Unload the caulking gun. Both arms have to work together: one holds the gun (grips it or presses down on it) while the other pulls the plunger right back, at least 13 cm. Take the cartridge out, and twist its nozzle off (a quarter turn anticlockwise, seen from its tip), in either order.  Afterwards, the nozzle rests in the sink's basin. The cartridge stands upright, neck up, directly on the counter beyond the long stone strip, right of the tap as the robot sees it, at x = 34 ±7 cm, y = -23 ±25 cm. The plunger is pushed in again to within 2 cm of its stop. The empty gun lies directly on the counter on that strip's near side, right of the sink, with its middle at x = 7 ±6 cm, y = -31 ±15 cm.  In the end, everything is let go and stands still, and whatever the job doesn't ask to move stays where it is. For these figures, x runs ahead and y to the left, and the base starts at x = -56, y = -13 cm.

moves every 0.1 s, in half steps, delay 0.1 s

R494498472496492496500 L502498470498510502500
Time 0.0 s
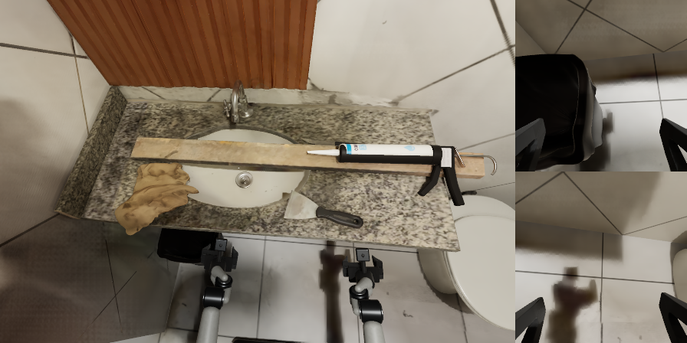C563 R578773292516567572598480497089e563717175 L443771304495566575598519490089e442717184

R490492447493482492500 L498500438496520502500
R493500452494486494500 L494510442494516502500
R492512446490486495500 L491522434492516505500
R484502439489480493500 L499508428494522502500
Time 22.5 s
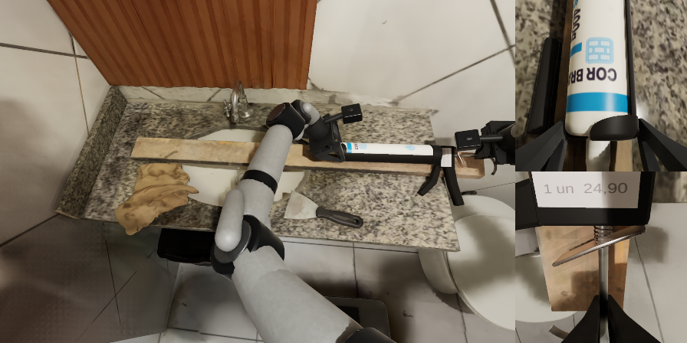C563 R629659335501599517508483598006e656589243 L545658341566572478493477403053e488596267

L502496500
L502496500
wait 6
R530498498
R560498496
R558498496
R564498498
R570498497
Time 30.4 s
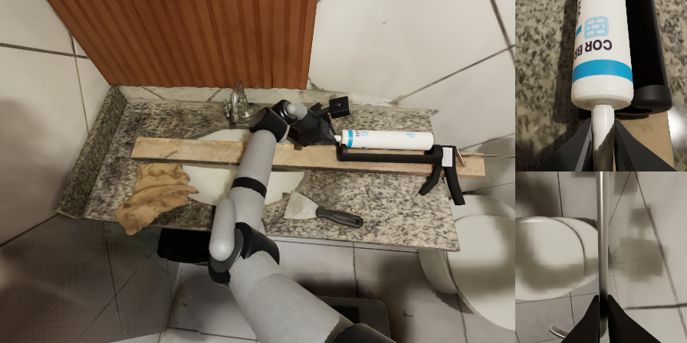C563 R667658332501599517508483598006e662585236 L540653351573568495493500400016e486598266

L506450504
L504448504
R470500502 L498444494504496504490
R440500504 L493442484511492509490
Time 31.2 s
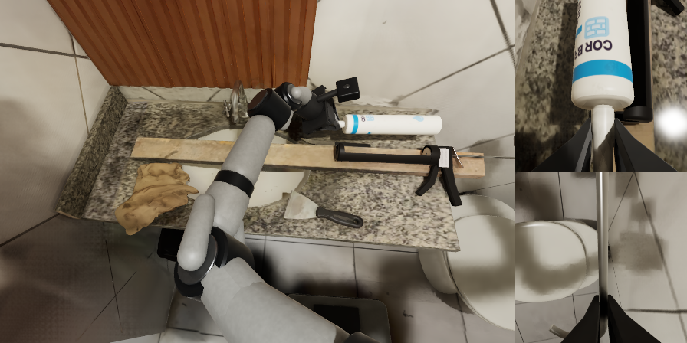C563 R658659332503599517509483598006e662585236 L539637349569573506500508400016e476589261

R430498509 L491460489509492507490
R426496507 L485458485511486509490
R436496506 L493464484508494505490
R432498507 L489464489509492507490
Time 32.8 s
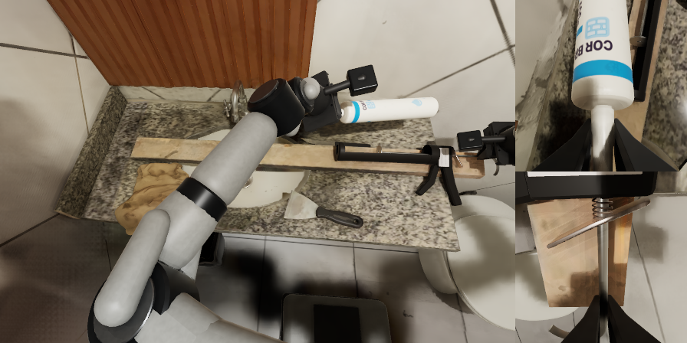C563 R631659335502598517508483598006e656590243 L533619344556578528513525404016e465574250

R474500498 L504498496
R480500497 L504496498
R484500497 L502496500
R484500497 L502496498
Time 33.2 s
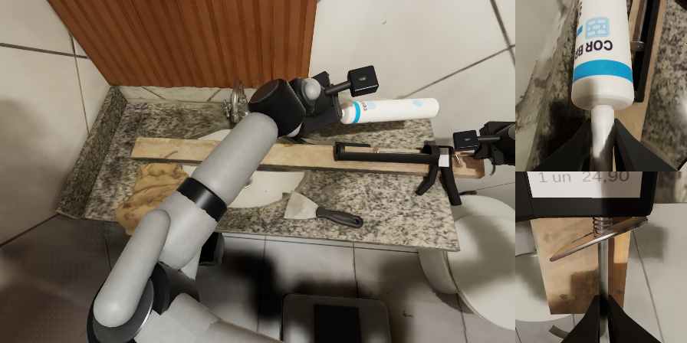C563 R629659336502598517508483598006e655590244 L534619343556578528513525404016e465574250

R486500497
R484500497
R488500497
R492500499
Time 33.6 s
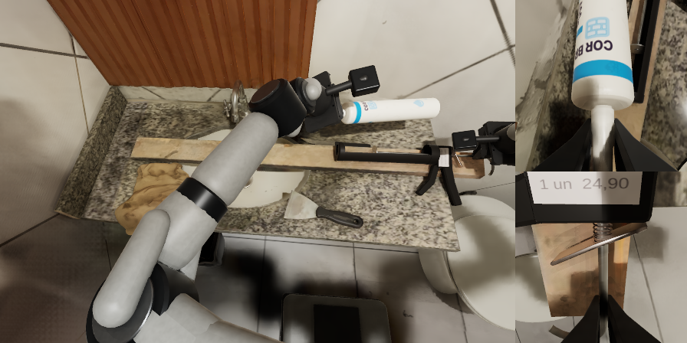C563 R628659336502598517508483598006e655590244 L534619343556578528513525404016e465573250

R496500498
R496498498
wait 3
R498500498500500500540
R498498498500500500540
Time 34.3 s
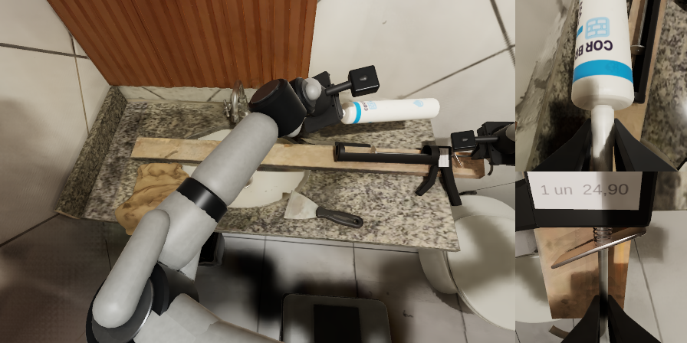C563 R627659335502599517507483598014e655590244 L534619343556578528513525404016e465573250

R502498500500500500540
R512496503500502498540
R512496503500502498531
R510494503502502498517
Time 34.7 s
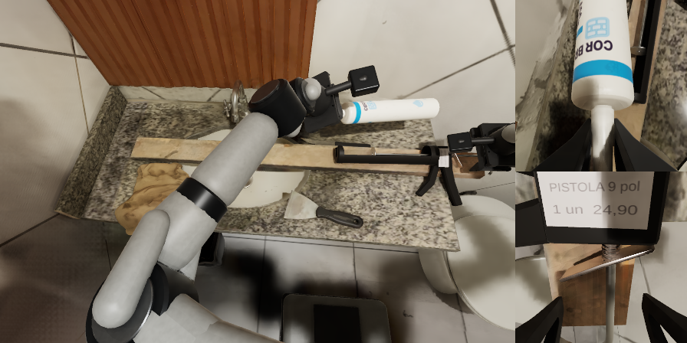C563 R626660335501599516507484598074e655591244 L534619343556578528513525404016e465573250

R508494503502502500505
R504496504
R504498502
hold
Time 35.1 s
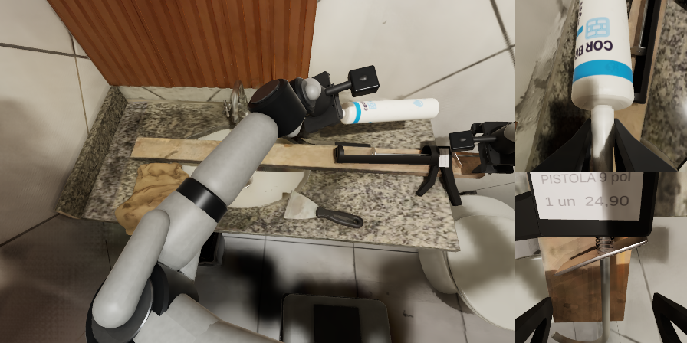C563 R627659335501599517507483598078e655590244 L534619343556578528513525404016e465573250

R500454498
R500410500
R487378515504496498500
R474378528506494498500
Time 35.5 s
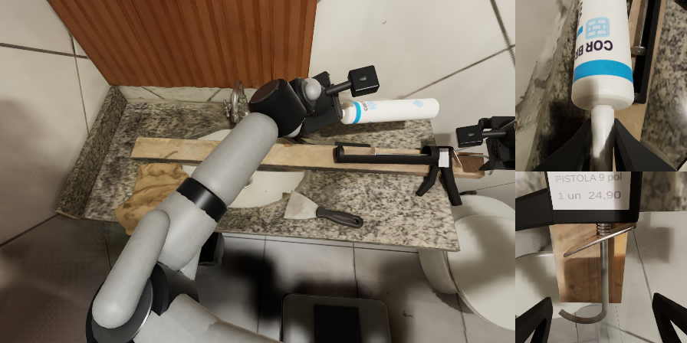C563 R627647336502599517507483598078e655585245 L534619343556578528513525404016e465573250

R446402536506488500500
R423416547506484502500
R413428552506482500500
R414430554508480497500
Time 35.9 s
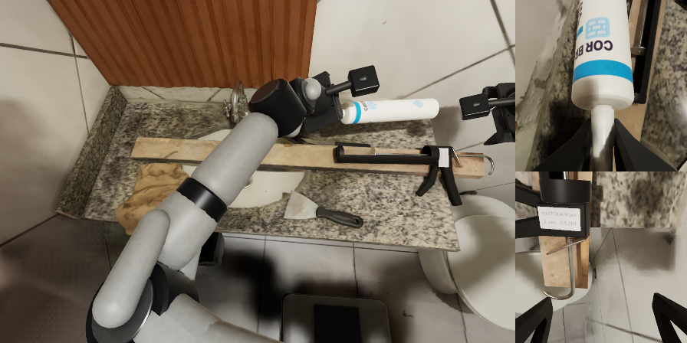C563 R615631343500598520499480598078e651579251 L534619343556578528513525404016e465573250

R419440544508484499500e453462543
R426452531506486500500e456460535
R432454529506488500500
R429460519504492500500
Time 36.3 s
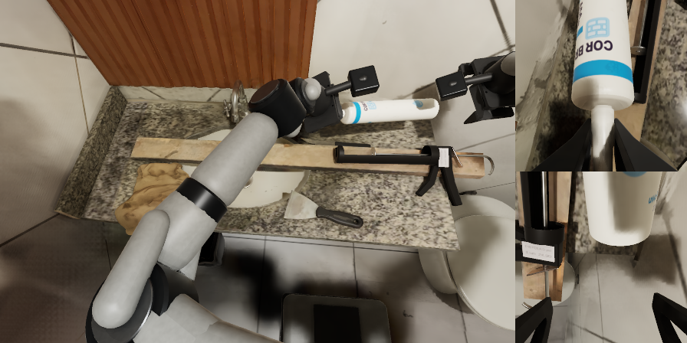C563 R601622351499597524491477597078e643575258 L534619343556578528513525404016e465573249

R420472503502494500500
R420476496502494500500
R423482491e461466519
R425484487e459462517
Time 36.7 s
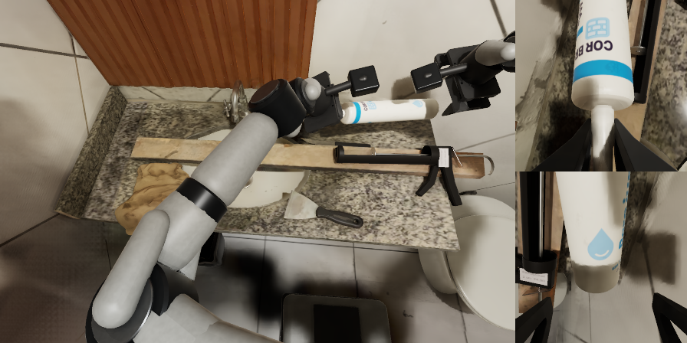C563 R587619350498597524487476596078e636572263 L534619343556578528513525404016e465573249

R429480491
R450482495
R460492495
R465494492
